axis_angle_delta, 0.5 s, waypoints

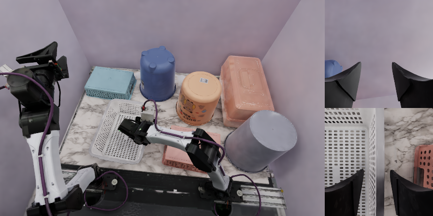R 262 81 96, 74 -6 -67, -9 -100 0, 50. L 307 368 541, 94 31 11, -11 -3 99, 61. Camera -137 -14 939, 54 3 -84, 8 -100 2

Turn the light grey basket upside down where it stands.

right position: 0.2 -0.5 -0.7; rotation: -0.13 0.42 0.90 0.7; gripper: 0.0
left position: 0.0 0.0 0.0; gripper: 6.2
